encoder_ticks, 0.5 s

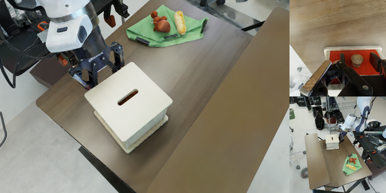R joints -15 39 -4 -131 -28 194 18, 565 -123 57, 35 -4 -93, 12 99 0, 55. Camera 820 -266 535, -30 34 -89, 74 67 1
1882,2497,2001,563,1729,4250,2257,55

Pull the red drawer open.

1882,2497,2001,563,1729,4250,2255,15
